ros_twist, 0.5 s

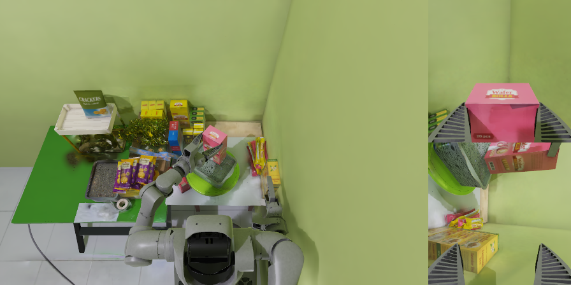R 294 -254 308, 94 1 -34, 34 2 94, 119. L 506 9 390, 80 -54 -26, -56 -83 -1, 105. Camera -127 -32 1422, 51 2 -86, 1 -100 -2

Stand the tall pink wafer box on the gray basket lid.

right_twist: {linear: {x: 0.000, y: 0.000, z: 0.000}, angular: {x: 0.00, y: 0.00, z: 0.00}}
right_gripper: {position: 0.119}
left_twist: {linear: {x: -0.003, y: -0.002, z: -0.016}, angular: {x: 0.00, y: 0.00, z: 0.00}}
left_gripper: {position: 0.064}
